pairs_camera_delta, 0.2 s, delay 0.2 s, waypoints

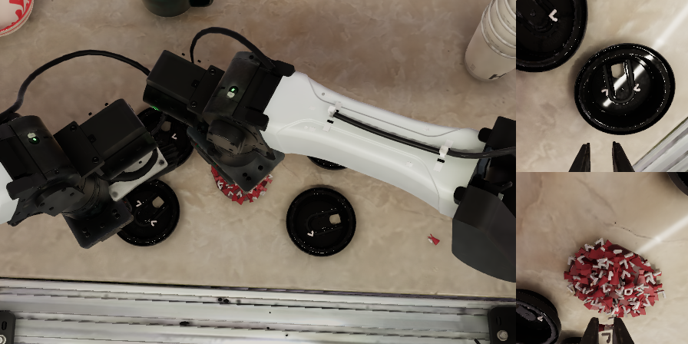R -34 -13 840, -9 23 97, 70 71 -10, 13. L -188 44 814, 4 21 98, 54 82 -20, 20. Camera 860, 1 -24 -97

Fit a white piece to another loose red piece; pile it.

R: position x=+15 y=+10 z=+7 rotation rx=-1.1 ry=+4.7 rz=-0.6 grip=-3 | L: position x=-1 y=+0 z=+0 rotation rx=+0.5 ry=+0.6 rz=-0.2 grip=+1
